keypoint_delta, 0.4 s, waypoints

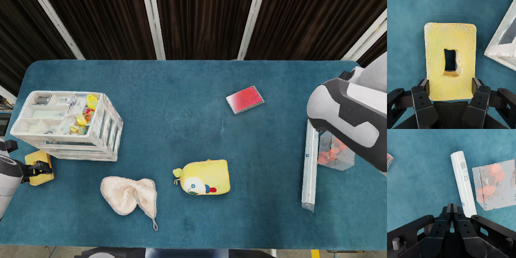R 371 668 256, 0 100 1, 89 1 -46, 2. L -524 814 141, 7 99 10, 92 -11 39, 59. Camera 841, -1 94 35, 100 1 0

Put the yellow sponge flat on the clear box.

R560510491449500512551500484 L500500499463504485535495516
